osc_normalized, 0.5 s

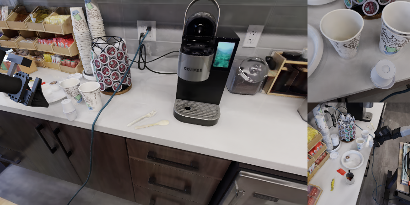R 384 -16 109, 72 -15 -68, -19 -98 1, 66. Camera 70 -580 453, 77 24 -59, 30 -95 0

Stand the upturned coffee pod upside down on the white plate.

[-0.060, -0.145, 0.008, 0.003, 0.003, 0.002, -0.77]
